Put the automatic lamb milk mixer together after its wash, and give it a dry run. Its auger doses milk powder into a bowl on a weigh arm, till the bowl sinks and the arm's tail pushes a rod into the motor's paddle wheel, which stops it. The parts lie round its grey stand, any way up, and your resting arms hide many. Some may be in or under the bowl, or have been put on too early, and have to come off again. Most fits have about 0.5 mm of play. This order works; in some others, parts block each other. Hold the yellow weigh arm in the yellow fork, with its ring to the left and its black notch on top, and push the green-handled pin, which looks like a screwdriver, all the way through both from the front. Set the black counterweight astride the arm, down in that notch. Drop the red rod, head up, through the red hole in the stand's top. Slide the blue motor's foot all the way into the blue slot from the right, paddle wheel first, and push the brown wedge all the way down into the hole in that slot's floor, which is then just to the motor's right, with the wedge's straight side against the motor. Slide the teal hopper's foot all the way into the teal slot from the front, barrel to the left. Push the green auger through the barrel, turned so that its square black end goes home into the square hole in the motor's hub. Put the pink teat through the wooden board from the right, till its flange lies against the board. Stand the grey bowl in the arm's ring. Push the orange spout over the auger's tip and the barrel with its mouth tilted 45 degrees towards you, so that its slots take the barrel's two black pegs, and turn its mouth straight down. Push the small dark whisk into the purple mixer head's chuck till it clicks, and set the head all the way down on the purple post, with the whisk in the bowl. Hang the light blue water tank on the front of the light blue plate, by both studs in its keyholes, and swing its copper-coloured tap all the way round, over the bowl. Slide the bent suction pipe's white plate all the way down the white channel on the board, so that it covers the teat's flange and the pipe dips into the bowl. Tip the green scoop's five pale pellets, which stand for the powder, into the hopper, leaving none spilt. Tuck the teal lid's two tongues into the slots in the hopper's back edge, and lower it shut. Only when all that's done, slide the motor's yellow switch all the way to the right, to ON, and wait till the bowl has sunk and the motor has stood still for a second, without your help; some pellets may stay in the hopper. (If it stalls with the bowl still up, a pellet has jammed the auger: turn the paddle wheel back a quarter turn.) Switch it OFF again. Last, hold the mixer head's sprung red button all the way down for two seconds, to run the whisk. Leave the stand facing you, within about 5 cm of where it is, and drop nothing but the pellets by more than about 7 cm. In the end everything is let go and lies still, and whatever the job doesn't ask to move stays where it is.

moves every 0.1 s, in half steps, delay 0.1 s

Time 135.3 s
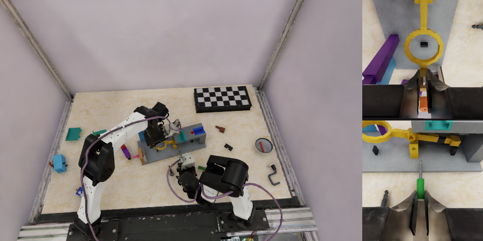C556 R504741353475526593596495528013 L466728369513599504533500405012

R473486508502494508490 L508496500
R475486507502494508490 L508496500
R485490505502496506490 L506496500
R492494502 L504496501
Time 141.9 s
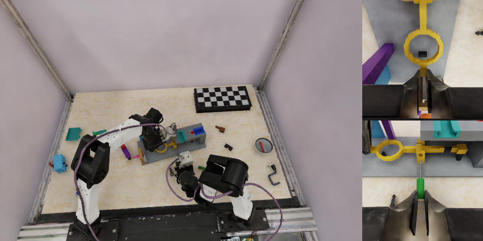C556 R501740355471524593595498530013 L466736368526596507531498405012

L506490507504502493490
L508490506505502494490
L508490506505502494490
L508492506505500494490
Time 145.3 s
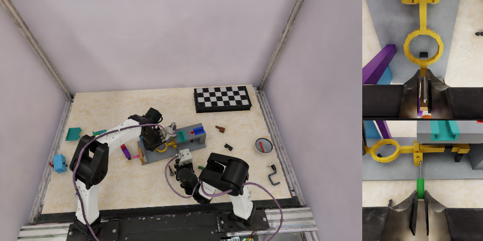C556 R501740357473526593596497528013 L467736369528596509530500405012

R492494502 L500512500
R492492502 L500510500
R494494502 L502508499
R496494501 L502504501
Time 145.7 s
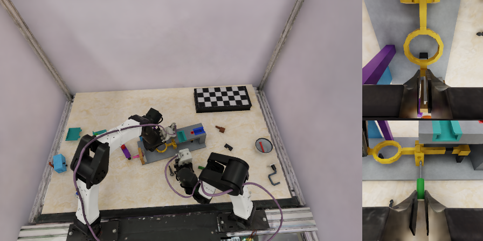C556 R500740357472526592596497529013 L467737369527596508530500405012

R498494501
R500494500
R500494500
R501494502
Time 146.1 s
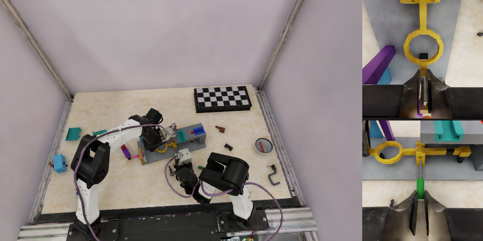C556 R500740357472526592595497530013 L467737369527596508530499405012

R500494500
hold
hold
hold
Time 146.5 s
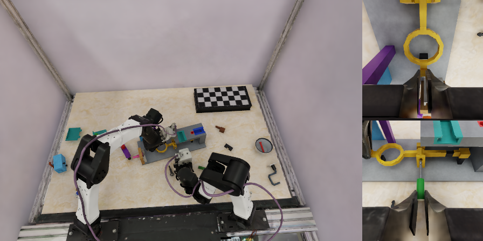C556 R500739357471525592595498530013 L467737369527596508530499405012

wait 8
R502502501
R501502504
R501502504
R500502506
R498502507
R498502509
R496502509
R495502510
R495502510
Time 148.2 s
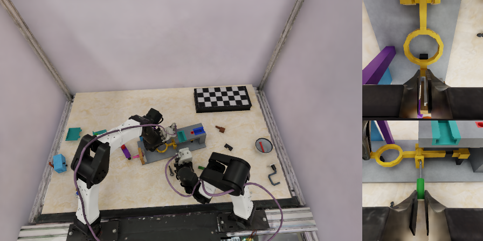C556 R500739358472525593596498529013 L467737369527596508530500405012

R492504509
R493504510
R491502513
R490502515
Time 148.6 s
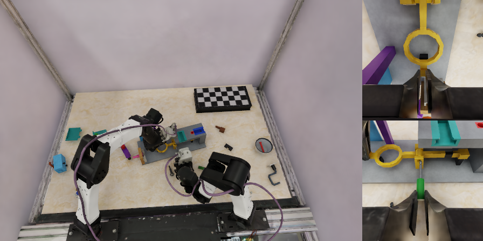C556 R500739358472526593596497529013 L467737369527596508530500405012

R489502518
R492502517
R495502518
R494502521
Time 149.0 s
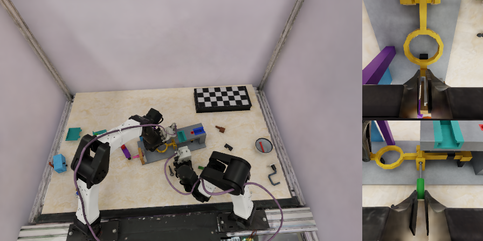C556 R499739359471526592595498530013 L467737369527596508530500405012

R493502525
R491502528
R491502528
R491500526
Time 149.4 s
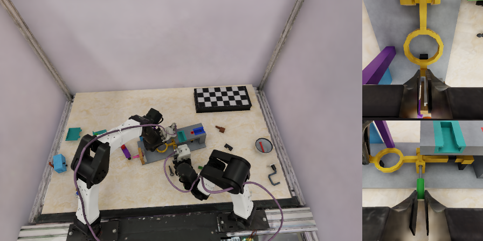C556 R499739362471527592595498530013 L467737369528596508530500405012

R491500526
R491500526
R491500528
R491500528
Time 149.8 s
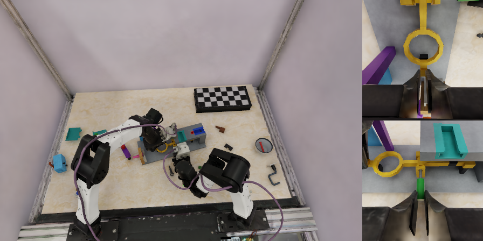C556 R498739364472527592595497530013 L467737369528596508530500405012

R491500528
R492500523
R493500519
R494500516
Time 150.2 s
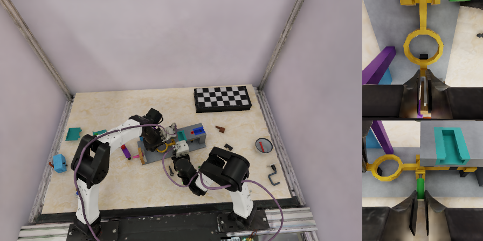C556 R497739366472527592595497530013 L467737369528596508530500405012

R496500514
R496502514
R500500500500500500490
hold
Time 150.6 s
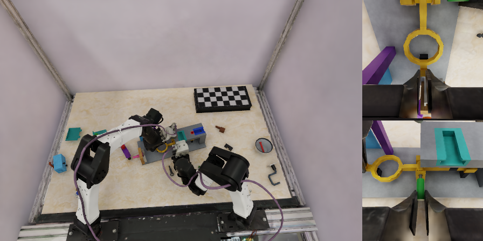C556 R497739367472527592595497530013 L467737369528596508530500405012

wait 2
R496482507506502507490
R493464519513504515490
R492458523513504517490
R491454526516506518490
R489448528516506520490
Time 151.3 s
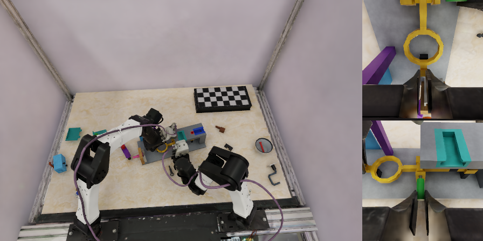C556 R497739367471527592595497530013 L467737369528596508530500405012

R490444530517508522490
R491440532519508523490
R489434532519508523490
R489432534520510525490
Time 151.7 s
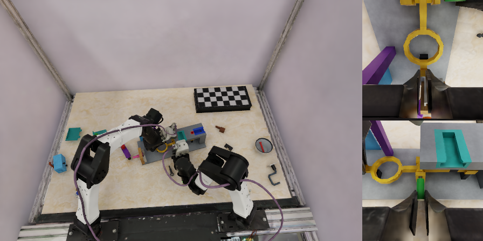C556 R497739367471526592595498531013 L467737369527596508530500405012

R489430534520510525490
R489430534520510525490
R489430534520510525490
R489430534520510525490
R489430534520510525490
R489446528516508520490
R490458522513504515490
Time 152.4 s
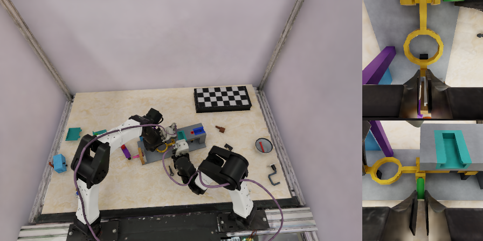C556 R497739368471526592595498531013 L467737369527596508530500405012

R491468517510502512490
R491476513509502508490
R491482511506500507490
R492488509506500505490
R492494507503500503490
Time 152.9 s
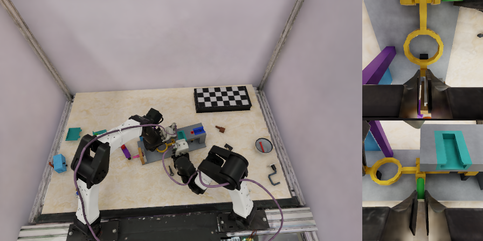C556 R497739368471526592595498530013 L467737369527596508530500405012

R492498502502498501490
R494502500
R494500495
R496500493
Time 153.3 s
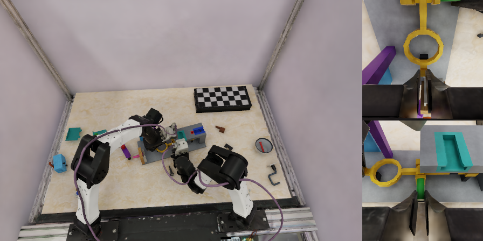C556 R496739369471526592595497530013 L467737369527596508530500405012

R496500493
R496500493
R496500493
R496502493
R496500493
R496500493
R496500493
R496500493
R496502493500498500526 L499502498500500500526
R496502493499498498526 L500502500500500500526
R496502493499498498523 L500502500500500500523
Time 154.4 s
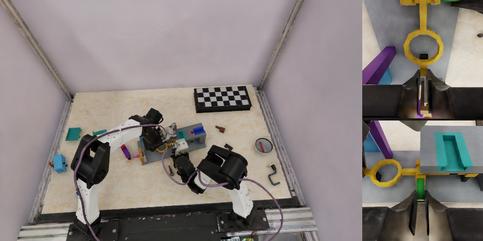C556 R496738369472524593595498530025 L467737369527596508530500405024

R500516487494496493500
R504524486493496492500
R507524488493496492500
R507522488493496492500
R507522488493498492500
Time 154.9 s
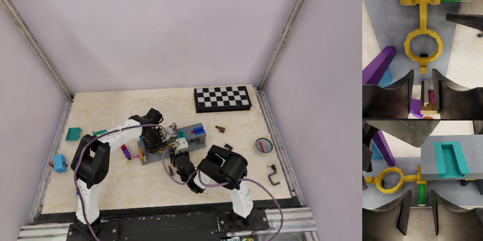C556 R495737370472522593596500529038 L467737369527596508530500405037

R507522488493498492500
R505518490494498493500
R504512493
R498504494
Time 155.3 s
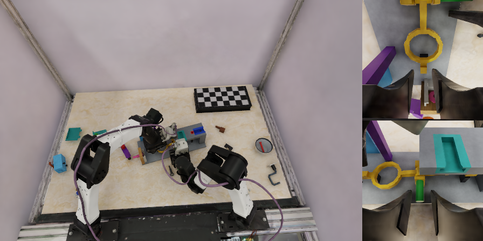C556 R497739369472526593596497529038 L467737369527596508530500405037

R497498497
R496496499
R496494499
R496494499
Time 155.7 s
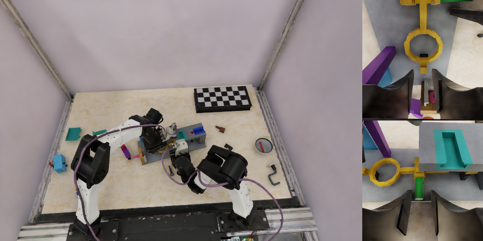C556 R497740369472527592595496530038 L467737369527596508530500405037

R496494499
R498494501
R499494502
R499494502
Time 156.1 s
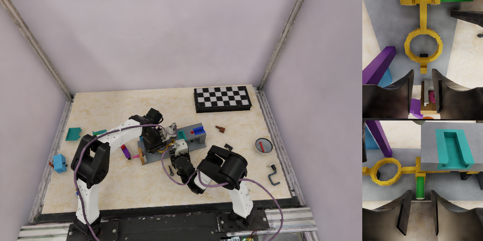C556 R497740368472527592595496530038 L467737370527596509530500405037

R499496502
R501494502
R499494502
R501496502
R499496502
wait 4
R501496496 L496496499
R504494491 L493490498
R507492481 L491480496
R509494474 L489472497
R508498477 L490472495
R511498480 L490466495
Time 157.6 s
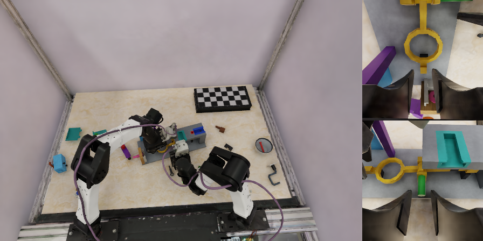C556 R497738366470526592595497532038 L467737369527596508530500405037

R514500483 L491460496
R516500483 L491454498
R515498481 L492448500
R515500481 L491442505505500496500
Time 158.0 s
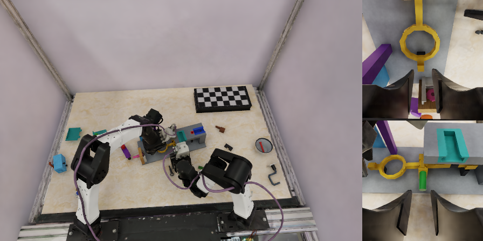C556 R497738363469526592595498532038 L466737368526596506530498405037

R515500481 L492436507507500496500
R513502488 L495438510509500495500
R512504492 L495440512509500495500
R512508497 L497446511509500495500
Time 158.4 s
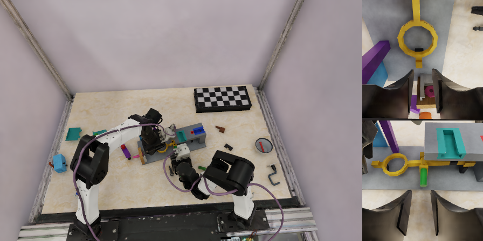C556 R497736361469525592595498532038 L465736367525597505530497405037

R512510497499504496500 L497450511509500495500
R512510497 L497452511509500495500
R512510497 L497452511509500495500
R510508497 L497454511509500495500
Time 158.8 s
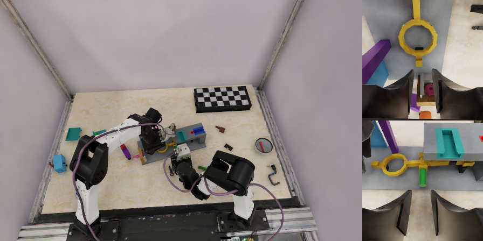C556 R498736361470525592595498532038 L465734367526597505530497405037

R506506498 L499468511505500496500
R504506499 L499488504
R502506499 L499506498
R502506499 L498514494
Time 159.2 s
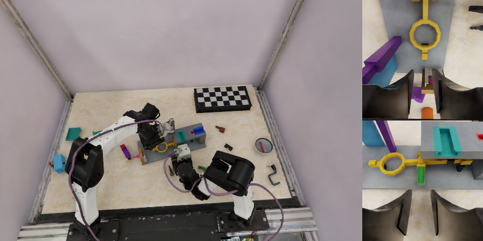C556 R499737361471525592595497530038 L465727369528595510531501405037

R502506499 L500516494
R500504500 L501516496
R500504500 L501514496
R500504500 L501514496
R500504500 L501514496
R500504500 L501514496
L501514496
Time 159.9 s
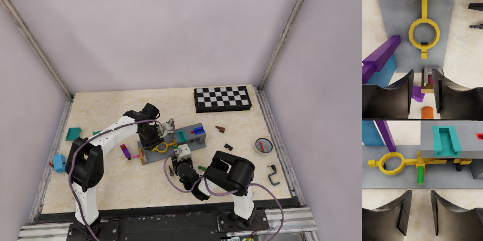C556 R499737361471525592595497530038 L465727369528596510530501405037

L501510498
L501508498
L501504498
hold
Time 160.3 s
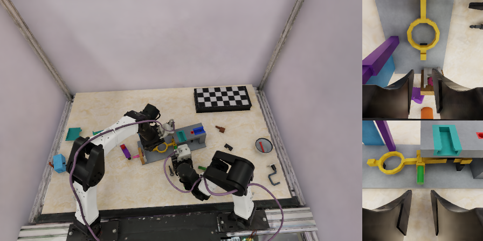C556 R499737361471526592595497530038 L465729369527596508530500405037

hold
hold
hold
R524494503499498496508
R550488508497498490508
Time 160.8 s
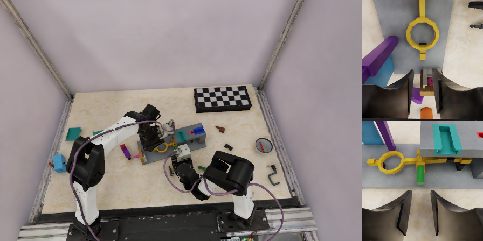C556 R499737361471526592595497530039 L465729368527596508530499405037

R567486508494494481506
R567472509493490475500
R558472506490482467500
R558488498484476459500
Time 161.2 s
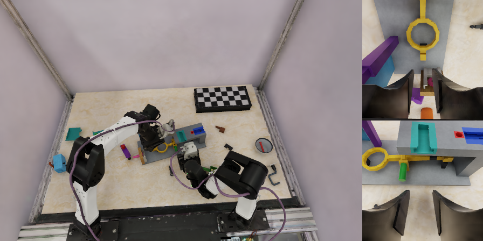C556 R509735362474530592595492530045 L465729368527596508530500405037

R567504493477472450500
R573516487472468446500
R575520484466464447500
R572516483465460452500
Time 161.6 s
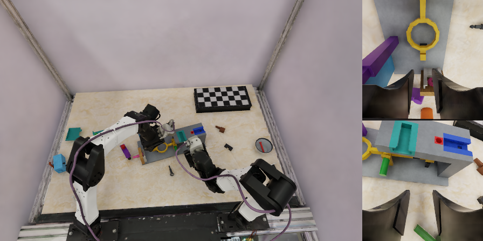C556 R520732363473542586590478539045 L465729368527596508530500405037

R566510485463456459500
R561500488463452465500
R561496488461448474500
R564496485459446483500
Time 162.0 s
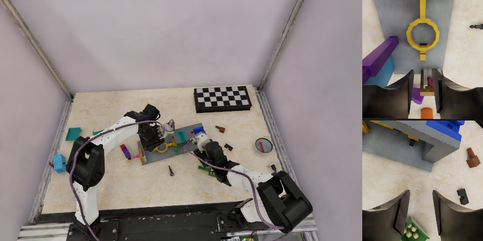C556 R534734363473562574579470554045 L465729368527596508530499405037

R567498480461442495500
R566496476462440507500
R533492476474448510500
R526494476480448523500
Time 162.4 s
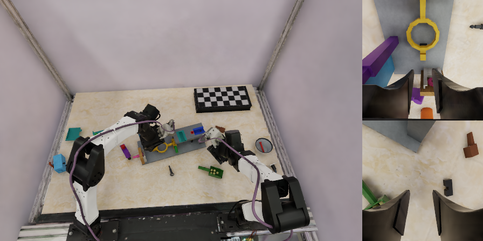C556 R549734364467576556569479569045 L465729368527596508530499405037

R529494477485448534500
R521488486491458532500
R529482493499464540500
R519478492508464548500
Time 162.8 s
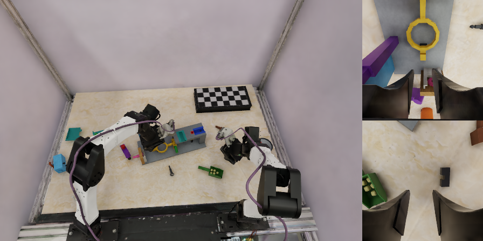C556 R559737362453577543561493579045 L465729368527596508530499405037

R528478496516470556500
R540478501521480558500
R521474502531482556500
R510466507537486554500
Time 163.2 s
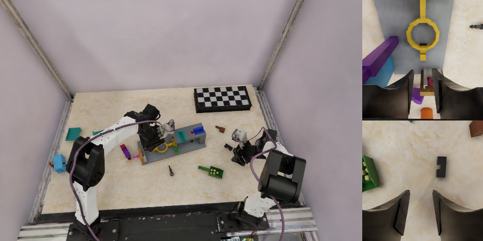C556 R567739361436565540556504583045 L465729368527596508530499405037

R508464512540494551500
R509464516541498546500
R508464521540504543500
R509464522538506537500
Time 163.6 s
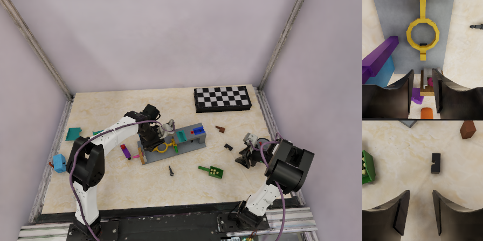C556 R571741362425547547555504584045 L465729368527596508530499405037

R510468526534508532500
R513474530533508528500
R507482531525506522500
R502484535522504517500
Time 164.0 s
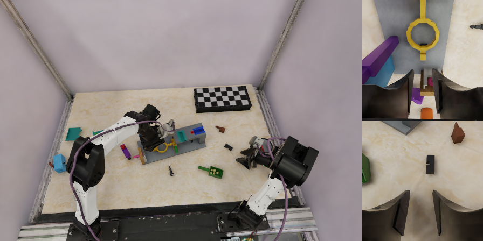C556 R573742363422534553557502582045 L465729368527596508530499405037

R499480534520502511500
R496478530516502512500
R490482524510500514500
R483486520506500515500
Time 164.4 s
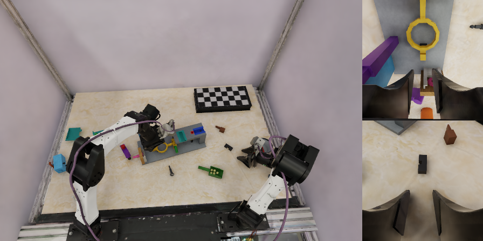C556 R575743367424531557559496581045 L465729368527596508530499405037

R478488517506500515500
R479486514506500515500
R481484508505500515500
R484484503504500513500
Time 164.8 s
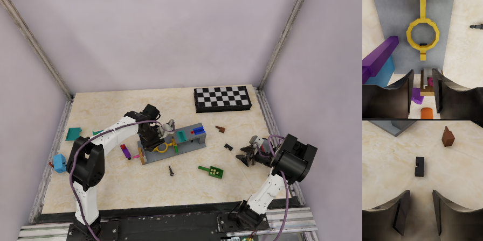C556 R574744369423529557559496581045 L465729368527596508530499405037

R484486501502498514500
R482486497502498514500
R482486497502498514500
R484486496501498512500
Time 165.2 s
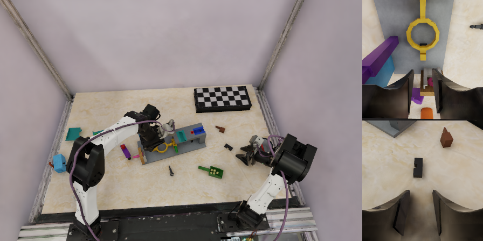C556 R574743370423528558559496581045 L465729368527596508530499405037

R486488496501498510500
R491492496500500508500
R494494495
R497498497
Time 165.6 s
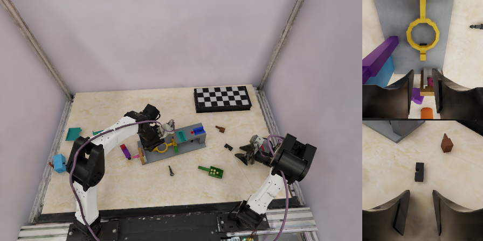C556 R573742370422524558559497581045 L465729368527596508530499405037

hold
hold
hold
R487498512499502498500
R475498520499506498500
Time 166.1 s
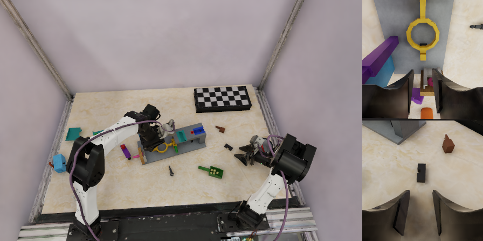C556 R572742369422523558559499581045 L465729368527596508530499405037

R475496522501506496500
R488490537508506491500
R505492544509508487500
R508498541507508488500
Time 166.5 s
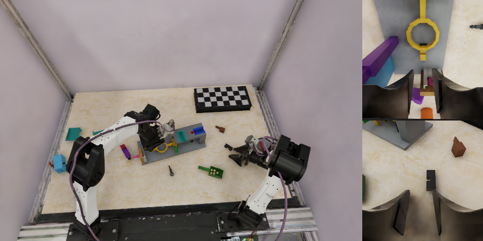C556 R565743369420521557559504581045 L465729368527596508530499405037

R506502534505508488500
R507506531504508486500
R507510529504508486500
R506512527502508487500
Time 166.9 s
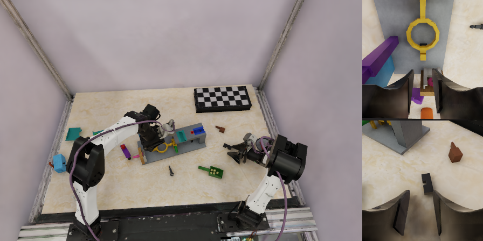C556 R563742372421521557559502581045 L465729368527596508530499405037

R505514526503508489500
R505516524501508489500
R508514521501508489500
R509512518503508489500
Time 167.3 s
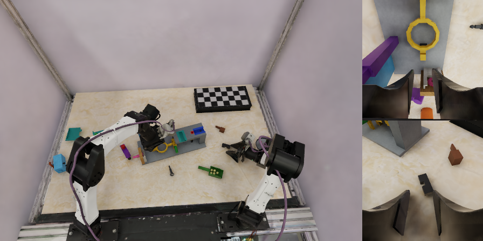C556 R562743374421521557559502581045 L465729368527596508530499405037

R513510517503508489500
R515510514503508489500
R515510514501508489500
R515512514501508489500
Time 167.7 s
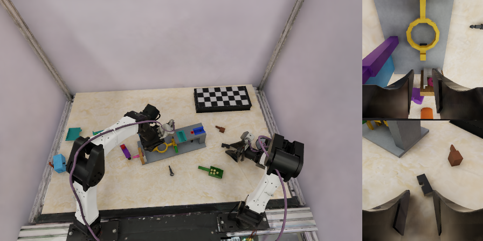C556 R562743375421521558559501580045 L465729368527596508530499405037

R512510511502506491500
R509508508502504493500
R506504505
hold
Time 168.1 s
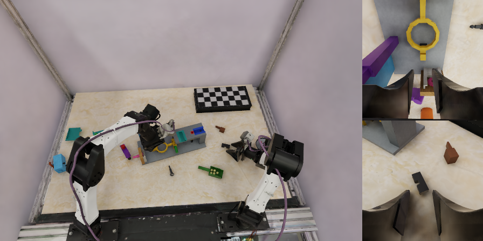C556 R563744376424524560561498579045 L465729368527596508530499405037

hold
hold
R514500490
R528496481
R526496482
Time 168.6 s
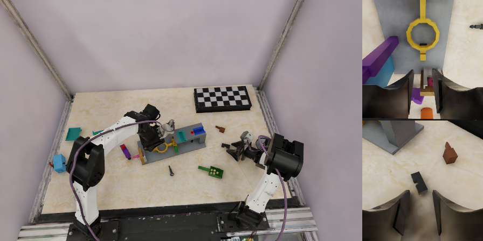C556 R564744376424524560561497579045 L465729368527596508530499405037

R531494478496498501500
R529492479
R529492479
R523490481
